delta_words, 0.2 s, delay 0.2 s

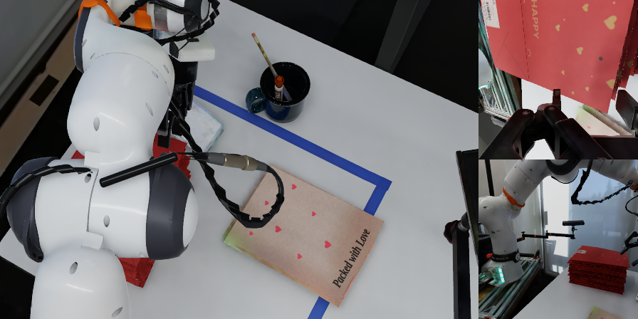R -127 1080 524, -12 75 -65, 30 65 70, 60. Camera 1251, 0 91 40, 100 0 0

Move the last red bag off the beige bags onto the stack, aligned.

R right 12 up 65 away 26 tipnear 1 ccw 1 open 3
